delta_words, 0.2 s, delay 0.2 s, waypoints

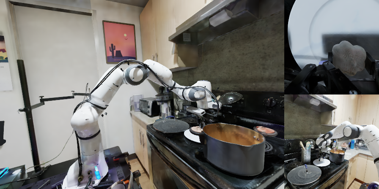R 406 356 746, 2 100 0, -25 0 97, 55. Camera 395, -1 9 100, 100 7 0

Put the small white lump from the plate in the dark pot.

R left 5 up 27 near 1 ccw 1 tipleft 1 close 41
